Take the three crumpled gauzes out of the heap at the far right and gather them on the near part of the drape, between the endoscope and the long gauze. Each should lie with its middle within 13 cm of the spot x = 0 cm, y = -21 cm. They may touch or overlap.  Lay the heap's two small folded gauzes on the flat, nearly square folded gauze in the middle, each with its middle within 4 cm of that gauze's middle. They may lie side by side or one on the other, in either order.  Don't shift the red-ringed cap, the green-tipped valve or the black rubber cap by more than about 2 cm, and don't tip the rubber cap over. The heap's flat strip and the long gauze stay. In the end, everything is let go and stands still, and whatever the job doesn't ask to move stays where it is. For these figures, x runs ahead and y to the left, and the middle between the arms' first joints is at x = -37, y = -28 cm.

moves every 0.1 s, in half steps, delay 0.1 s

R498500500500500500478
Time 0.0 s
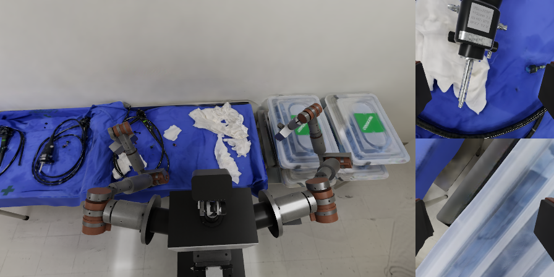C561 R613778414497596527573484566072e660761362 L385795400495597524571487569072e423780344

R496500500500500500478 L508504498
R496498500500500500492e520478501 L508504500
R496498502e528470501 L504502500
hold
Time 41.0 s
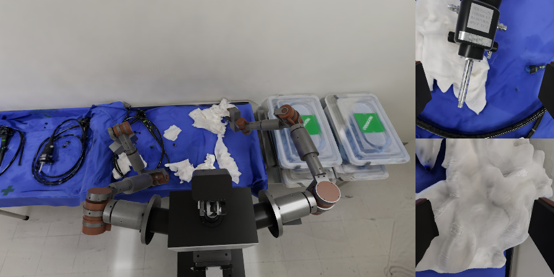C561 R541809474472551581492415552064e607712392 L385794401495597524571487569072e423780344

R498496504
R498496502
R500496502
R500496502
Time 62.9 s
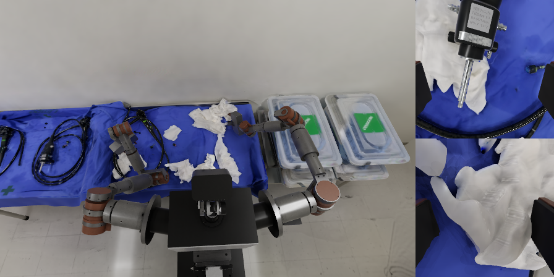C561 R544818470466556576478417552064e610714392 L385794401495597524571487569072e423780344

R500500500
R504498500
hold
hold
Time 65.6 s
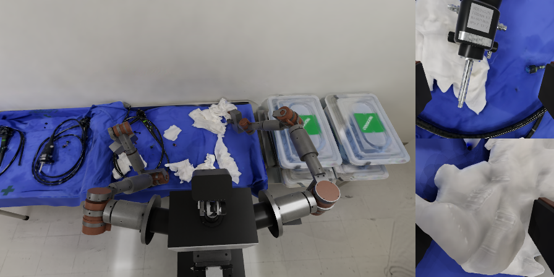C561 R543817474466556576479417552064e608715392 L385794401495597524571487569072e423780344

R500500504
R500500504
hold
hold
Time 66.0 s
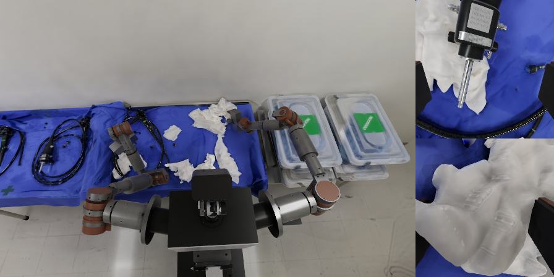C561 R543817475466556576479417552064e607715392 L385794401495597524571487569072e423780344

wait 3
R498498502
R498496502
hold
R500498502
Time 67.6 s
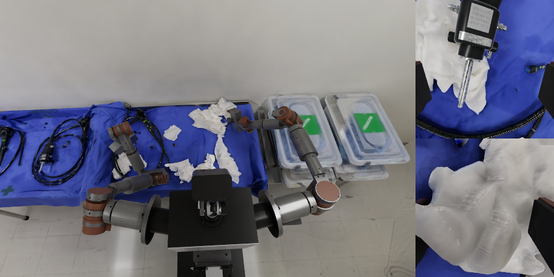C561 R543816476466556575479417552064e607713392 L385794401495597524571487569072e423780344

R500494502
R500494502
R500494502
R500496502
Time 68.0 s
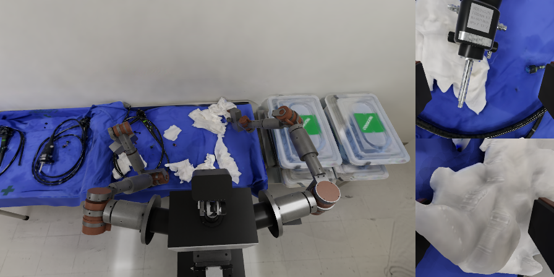C561 R543815476465557575479418553064e607712392 L385794401495597524571487569072e423780344

hold
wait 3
R500492500502500498500
R500484500504500498500
R500484500
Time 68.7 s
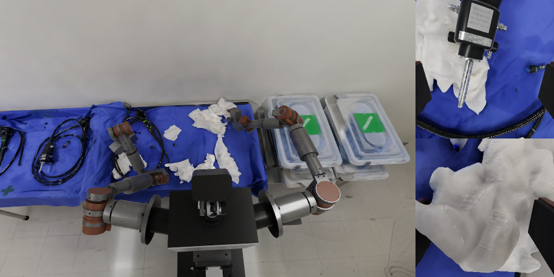C561 R542814475466556575478417552064e607711392 L385794401495597524571487569072e423780344

R500484500502500502500
R500480500504500502500
R500484500
R500482500504500500500
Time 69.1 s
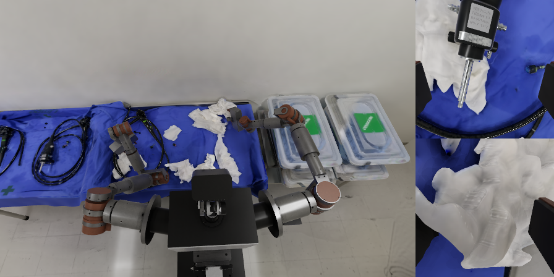C561 R542811475465555576478416550064e608710392 L385794401495597524571487569072e423780344

R500480502
R500484502504500500500
R500482504
R500480504
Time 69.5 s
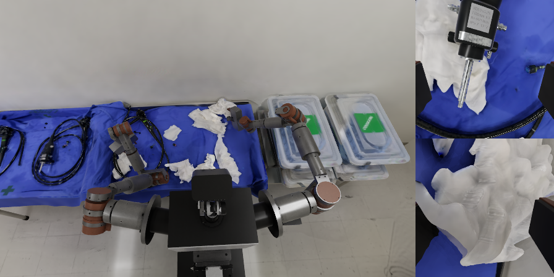C561 R542808474465553577479415549065e609708393 L385794401495597524571487569072e423780344

R500482504
R500500500
R500500500500500500500
R500496502
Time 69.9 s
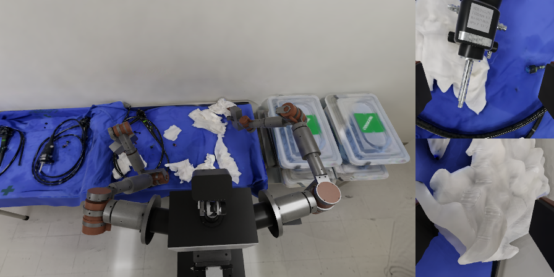C561 R542807474465553577479415549065e609707393 L385794401495597524571487569072e423780344

R500496504
hold
hold
R502506500
R502514500498498498500
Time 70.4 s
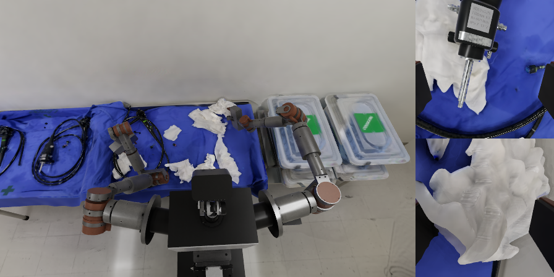C561 R542807474465553577479415549065e609707393 L385794401495597524571487569072e423780344

R500510500
R500508502
R500512504498500500500
R500516502
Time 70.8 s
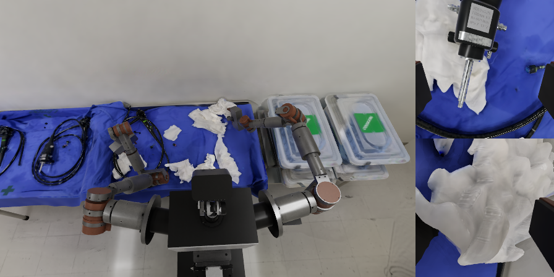C561 R543810475465555576479416550065e609708393 L385794401495597524571487569072e423780344

R500510502
R500510502498502498500
R500510504
R498508502498500500500
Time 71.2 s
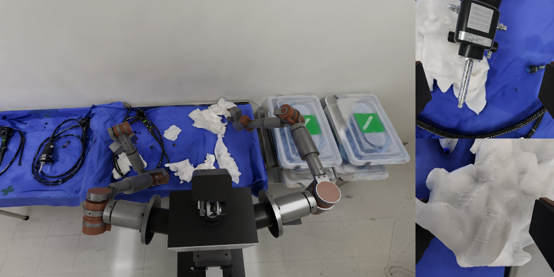C561 R542812475466556576478417551065e607710392 L385794401495597524571487569072e423780344

R500510502
R500506502
R500504500
R500506498
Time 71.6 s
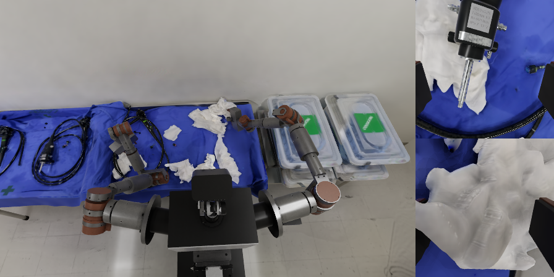C561 R543813476466556575478417552065e607711392 L385794401495597524571487569072e423780344

R500506498
R500502496
R500502496
R500504496
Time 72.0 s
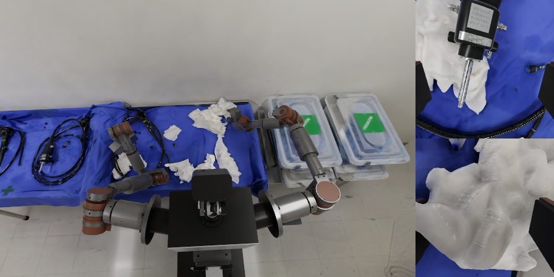C561 R543814475466556576478417551065e607711392 L385794401495597524571487569072e423780344

R500504494
R500502494
R500502496
R502504496
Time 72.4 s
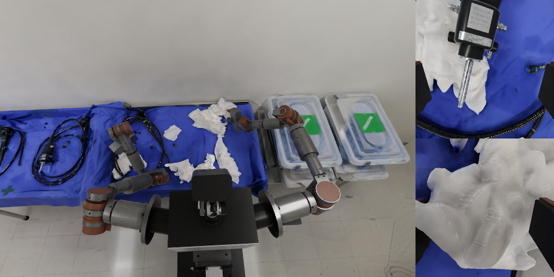C561 R543814475466556576478417551065e607712392 L385794401495597524571487569072e423780344

R500504496
R500504496
R500504496
R502504496
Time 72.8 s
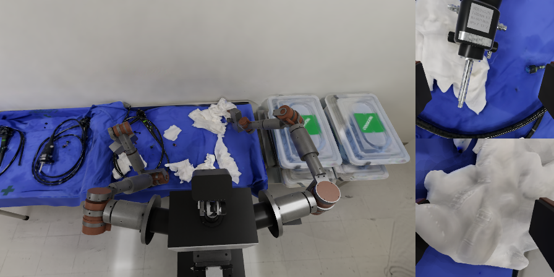C561 R543814474466556576478417551065e608712392 L385794401495597524571487569072e423780344

R500504496
R500504496
hold
hold
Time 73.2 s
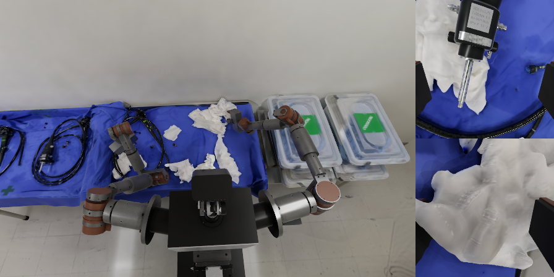C561 R543815474466556576478417551065e609711392 L385794401495597524571487569072e423780344

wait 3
R509484480
R518468461
R511452470500500500480
R501444482500500500480
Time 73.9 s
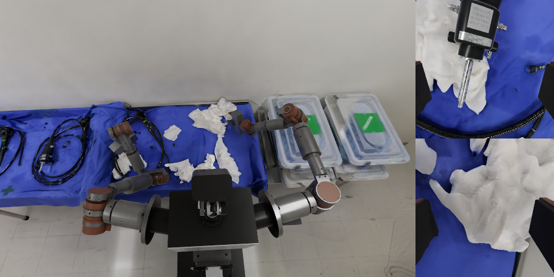C561 R545810467466556575478417552052e611706392 L385794401495597524571487569072e423780344

R494446504500498500460
R493450524500500500460
R497468522500500500473
R496486510500500500489
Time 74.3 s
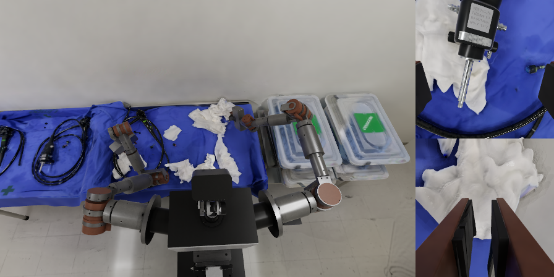C561 R544800470466556576479417552000e612699392 L385794401495597524571487569072e423780344

R500494508
R498496506
R498498506
R498498506
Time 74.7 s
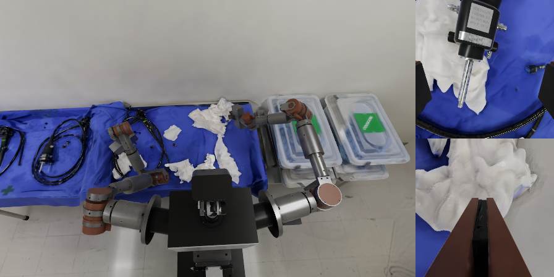C561 R544800471466556576479417552000e611697392 L385794401495597524571487569072e423780344

R500498506
R500498504
R500496504
R498496504
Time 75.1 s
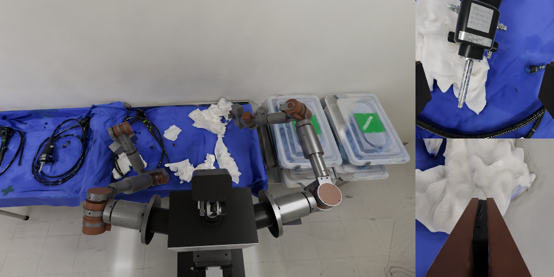C561 R544799472466556575479417552000e610697392 L385794401495597524571487569072e423780344

R500498504
R500498504
R500498504
R498498504
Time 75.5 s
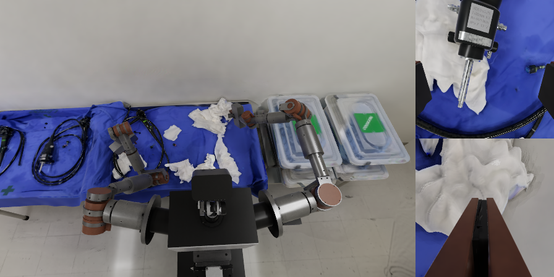C561 R544799473466556576479417552000e610697392 L385794401495597524571487569072e423780344

R498498504
R500498504
R500498504
hold
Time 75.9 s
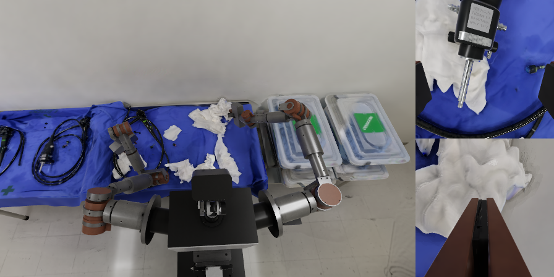C561 R543798474466556576479417552000e609697392 L385794401495597524571487569072e423780344

hold
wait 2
R500506508e498508500
R497518528500500502500e488524501
R494532546498500504500e478540503
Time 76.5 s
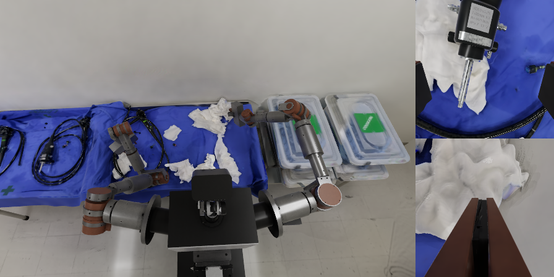C561 R543799477466556576479417552000e608699392 L385794401495597524571487569072e423780344

R494538550498500506500e474548503
R496532544e476546501
R497522528498500502500e484530499
R498510510e492514500
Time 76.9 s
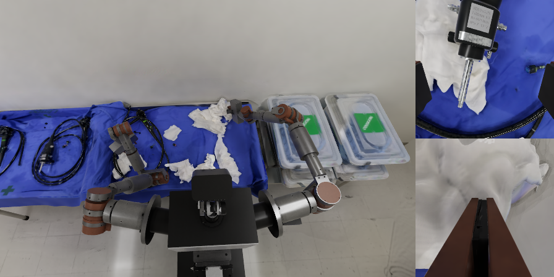C561 R542805486464556575482417553000e604706392 L385794401495597524571487569072e423780344

hold
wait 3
R500502502
R500504502
R500506500
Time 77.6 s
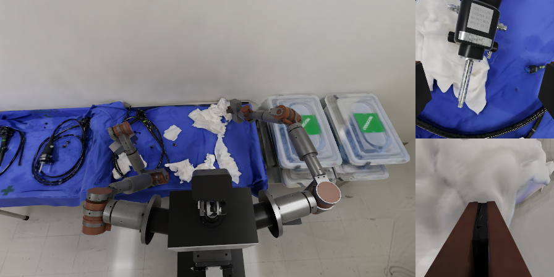C561 R542806486464556575482417553000e603708392 L385794401495597524571487569072e423780344

R500506500
R500504502
R500504502
R500506500
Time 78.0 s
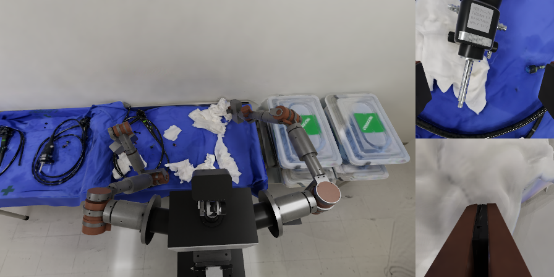C561 R542807487464556575482417553000e603709392 L385794401495597524571487569072e423780344

R500506500
R500504502
R500504502
R500506502
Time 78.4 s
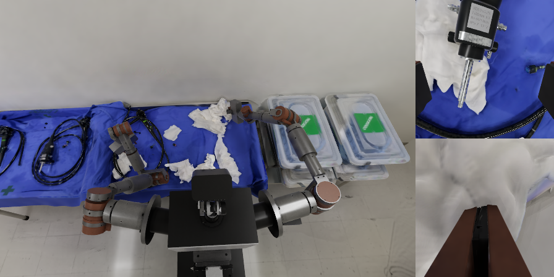C561 R542808487464556575482417553000e603709392 L385794401495597524571487569072e423780344

R500506500
R500504500
R498506502
R500506502
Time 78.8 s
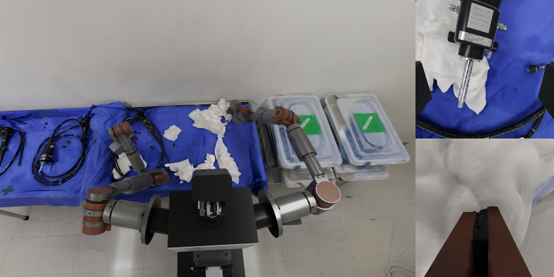C561 R542809487464556575482417553000e603710392 L385794401495597524571487569072e423780344

R500504500
R500504500
R500504502
R500506502
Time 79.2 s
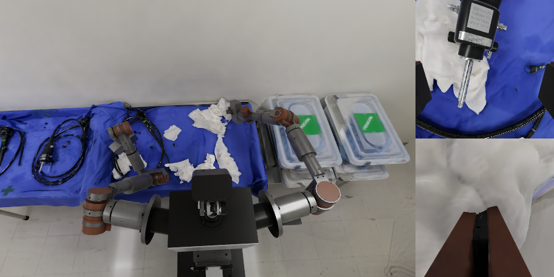C561 R542809488464556575482417553000e602711392 L385794401495597524571487569072e423780344

R500506502
R500500500
R500500500
hold
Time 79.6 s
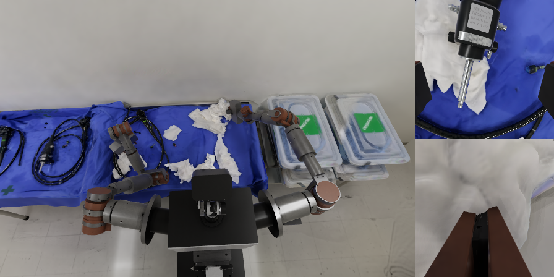C561 R542809488464556575482417553000e602711392 L385794401495597524571487569072e423780344

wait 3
R500494500
R500490502
R500480504
R500474502
R507466484500500500540
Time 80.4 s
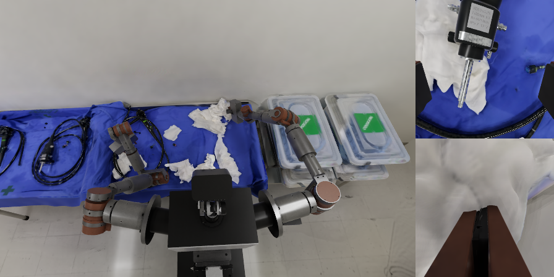C561 R542807487464556575482417553000e603708392 L385794401495597524571487569072e423780344

R513462469500500500540
R511472480502500500540
R504488492502500500524
R504496492500500500512
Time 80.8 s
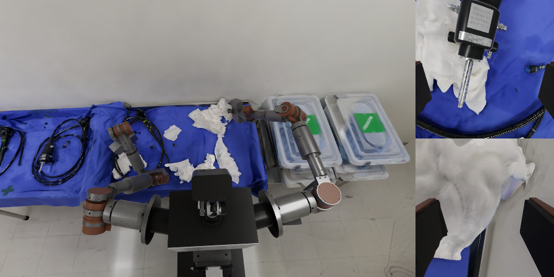C561 R543801483464556575481417553061e607702392 L385794401495597524571487569072e423780344

R502496494
R502496494
R504498494
R502498496
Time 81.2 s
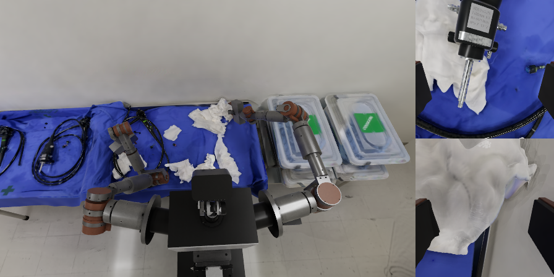C561 R544801481464556574481417553064e609702392 L385794401495597524571487569072e423780344

R502498496
R502498496
R502498496
R502498496
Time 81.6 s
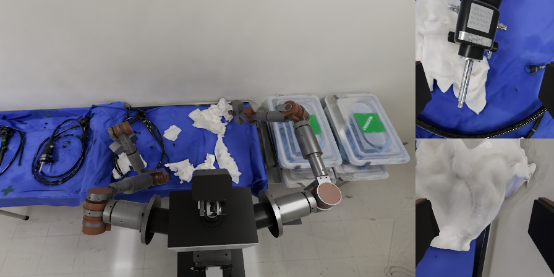C561 R544801480464556574481417553064e610701392 L385794401495597524571487569072e423780344

R502498496
R502498498
R502498498
R502498496
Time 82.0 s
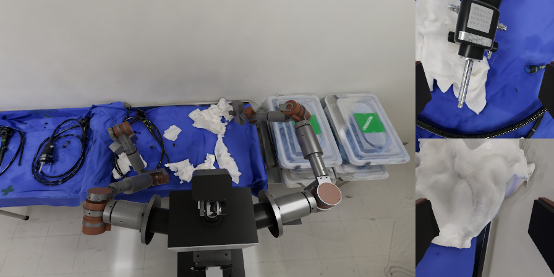C561 R545800479464556574481417553064e611700392 L385794401495597524571487569072e423780344

R500498496
R502498498
R502498498
R500498498
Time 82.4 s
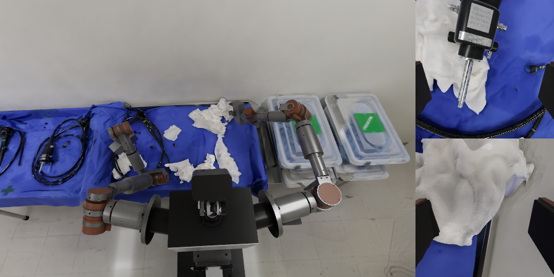C561 R545800478464556574481417553064e611700392 L385794401495597524571487569072e423780344

hold
hold
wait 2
R508508492498498500500e512502501
R519522469498494498500e536508500
